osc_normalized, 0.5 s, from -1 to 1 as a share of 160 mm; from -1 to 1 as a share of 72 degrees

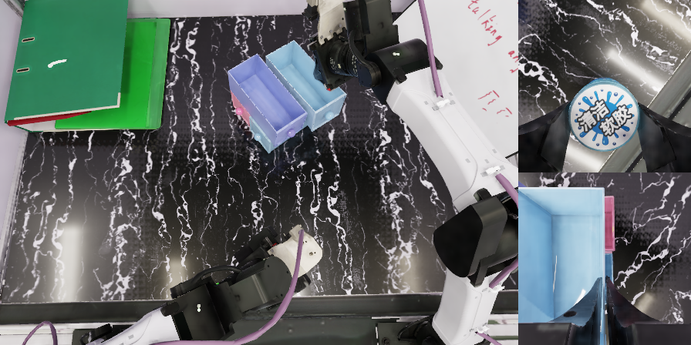R 532 -101 139, 57 40 -72, 55 -83 -3, 2. L 153 0 81, 38 -53 -75, -82 -57 -1, 62. Camera 141 26 762, 27 0 -96, -2 -100 -1

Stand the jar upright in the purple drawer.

[0.000, 0.000, 0.001, -0.001, -0.002, -0.001, 1.00, -0.002, 0.000, -0.012, 0.005, 0.001, -0.001, 0.50]
